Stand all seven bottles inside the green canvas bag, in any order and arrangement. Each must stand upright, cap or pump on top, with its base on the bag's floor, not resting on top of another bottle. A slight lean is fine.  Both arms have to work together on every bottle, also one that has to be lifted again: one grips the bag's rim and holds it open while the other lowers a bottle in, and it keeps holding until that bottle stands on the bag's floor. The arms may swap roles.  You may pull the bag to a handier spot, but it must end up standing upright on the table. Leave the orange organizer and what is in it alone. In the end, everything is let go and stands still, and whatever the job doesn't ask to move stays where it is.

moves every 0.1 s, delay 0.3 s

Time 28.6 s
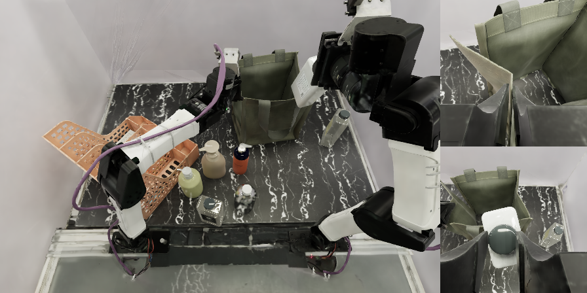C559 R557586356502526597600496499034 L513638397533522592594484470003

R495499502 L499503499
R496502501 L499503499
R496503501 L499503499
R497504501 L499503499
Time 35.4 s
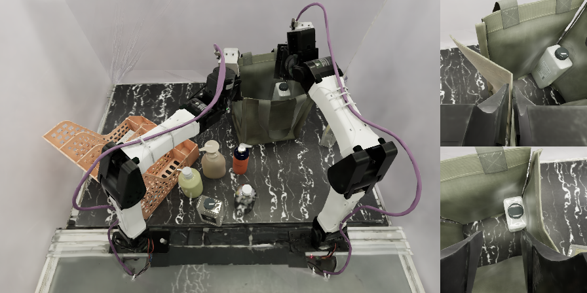C559 R555633405507551586600500492050 L513639397533522592594484471003

R475509428493485499500
R462519432493479499500
R456524438494476499500
R452527445495474498500
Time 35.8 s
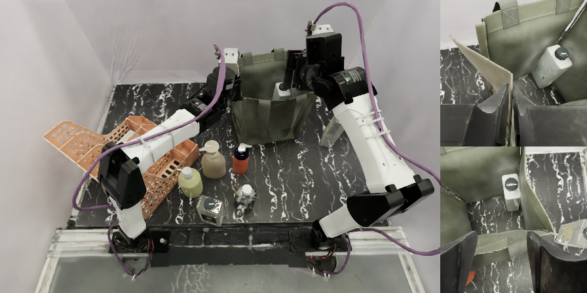C559 R556624382501551586600501498061 L513639397533522592594484471003

R449528449495474498500
R448526452496473498500
R447525454497474499500
R448524455497474499500
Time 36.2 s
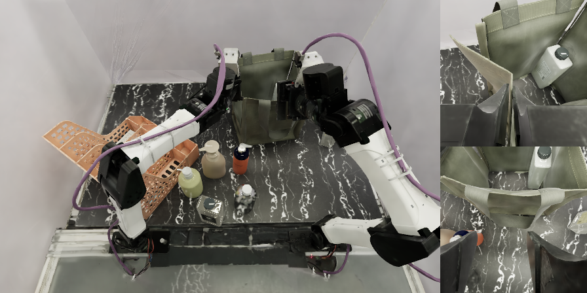C559 R545629360481554582598501522061 L513639397533522592594484471003

R446522456498474499500
R445520458499475500500
R445521458499475500500
R445521457499475500500
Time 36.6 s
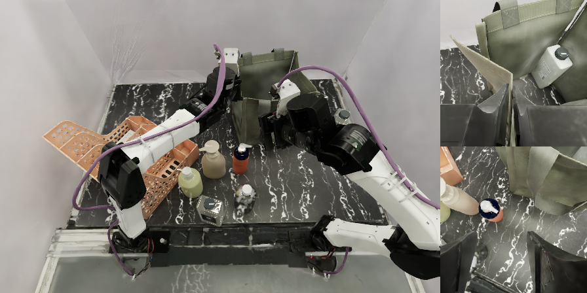C559 R531636343461557572588500548061 L513639397533522592594484471003

R445519456499475501500
R444518456499475501500
R443519455499475501500
R442521455499475500500
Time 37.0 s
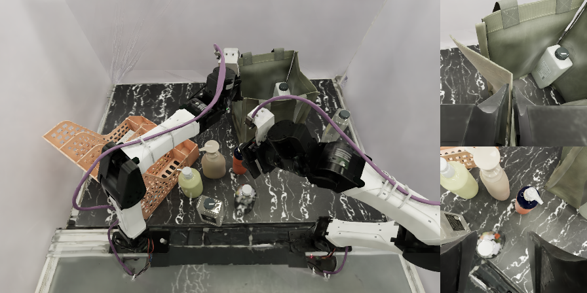C559 R517643327444559558571499570061 L513639397533522592594484471003

R442523455499475499500
R449521461500478499500
R455517467500481500500
R465513475500486501500
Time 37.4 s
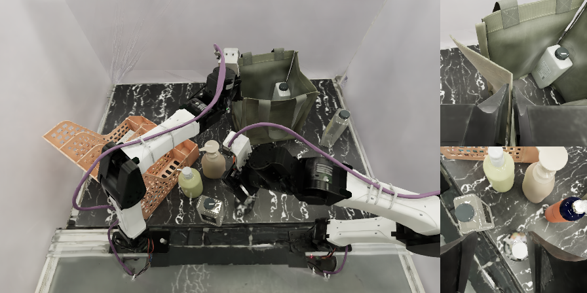C559 R504648312431560541551500586061 L513639397533522592594484471003

R470510480500489501500
R478509487499493501500
R482508491499495500500
R486508495499497499500
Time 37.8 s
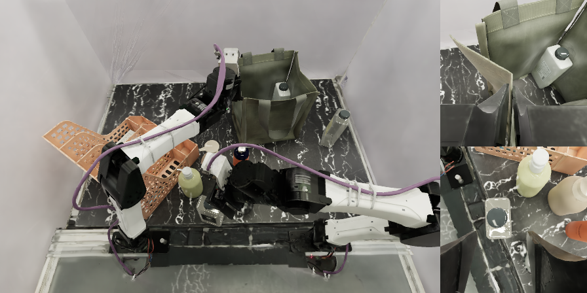C559 R494652303425560528535500594061 L513639397533522592594484471003

R487508495
R488508496
R488507496
R490505496
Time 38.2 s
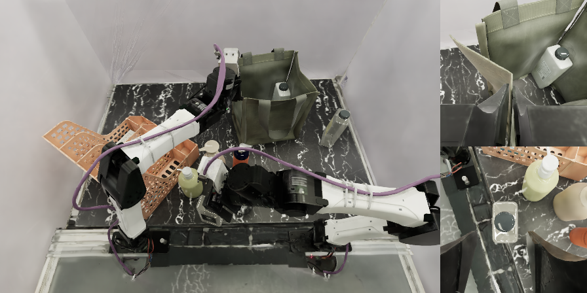C559 R492652301424559525531500595061 L513639397533522592594484471003

R493501497
R496496498
R498495500
R499496500
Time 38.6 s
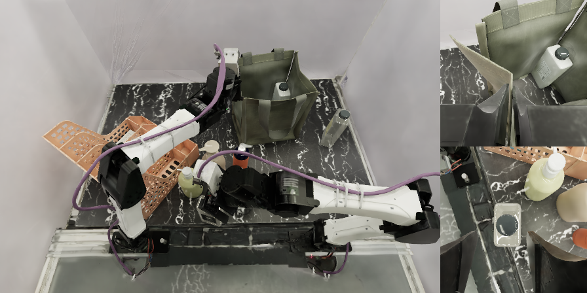C559 R490655301425562524530500595061 L513639397533522592594484471003

R499496500
R500497500
R500497500
R500497500
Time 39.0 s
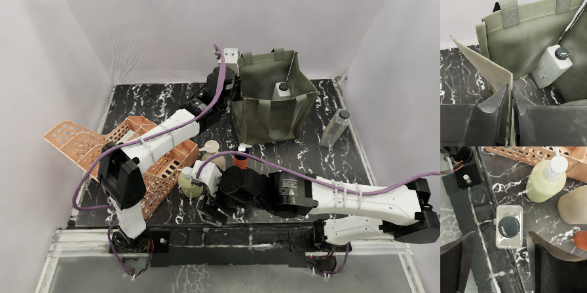C559 R489655300424561523530500596061 L513639397533522592594484471003

R500497501
R500498500
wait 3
R497513504499499498500
R493526508499497495500
R492535509499497495500
R494543508499497494500
R499540505499497495500
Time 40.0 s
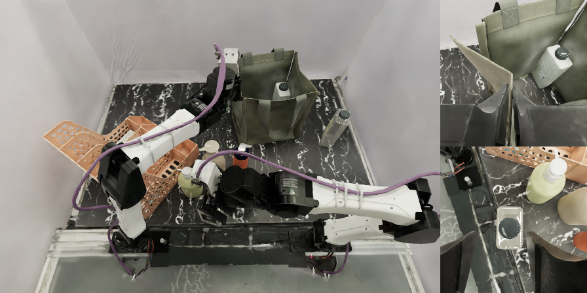C559 R489654300424560523529500596061 L513639397533522592594484471003

R500531503500498497500
R500520503
R501515503
R502513503
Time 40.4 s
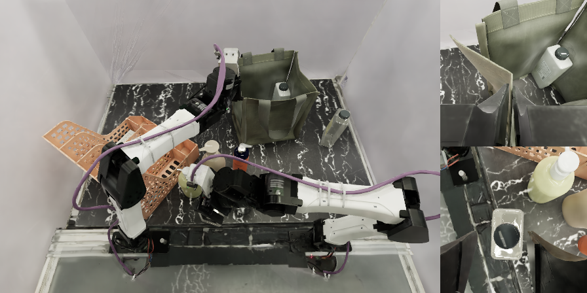C559 R487663302426564521527500596061 L513639397533522592594484471003

R503513503
R504514503
R504514503
R504513502
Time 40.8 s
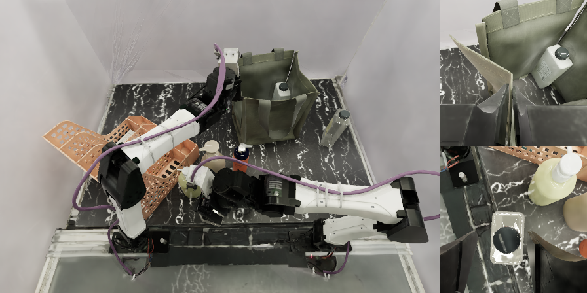C559 R486664302425563520526500596061 L513639397533522592594484471003

R503508502
R501504501500500499460
R500501501500500500460
R500500500500500500460
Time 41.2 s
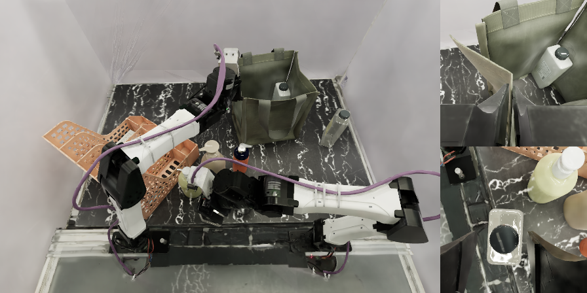C559 R487667302426564520526500596061 L513639397533522592594484471003

R500500500500500500468
R500500500500500500468
R500500500500500500468
R494477501501500506490
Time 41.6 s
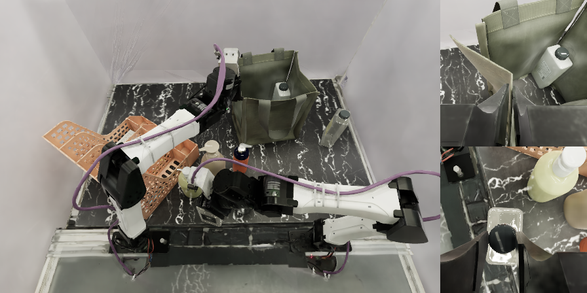C559 R487667302426565520526500597033 L513639397533522592594484471003

R488454503502500512490
R491438505503502513490
R495423507503504514490
R499404512505508520490
R503392517506512524490
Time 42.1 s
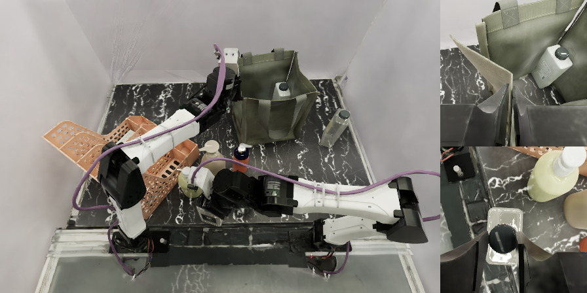C559 R487667302427565520526500597033 L513639397533522592594484471003

R512389523508517527490
R521386526508520528490
R530386529509523529490
R535388532509524528490
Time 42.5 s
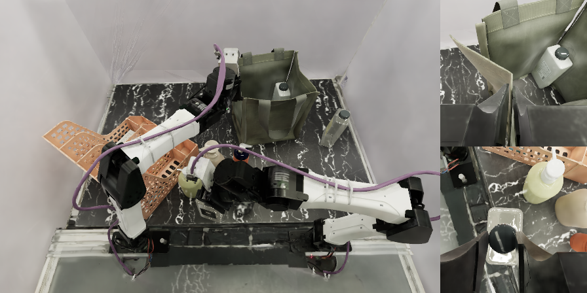C559 R488654304426563523529499596033 L513639397533522592594484471003

R541393534510526527490
R547397535510527525490
R553403536510528523490
R558406537511528523490
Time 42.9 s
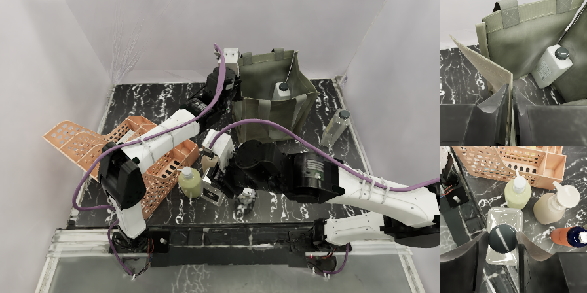C559 R495634311424552539544498590033 L513639397533522592594484471003

R562409538511528522490
R565412538512528521490
R567415537512528520490
R566418537513527519490
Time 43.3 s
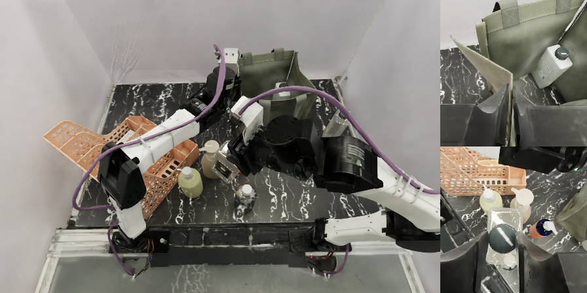C559 R507618321431544558563496578033 L513639397533522592594484471003

R564425538513526516490
R562430539513525514490
R557437539513523511490
R553441537513520509490
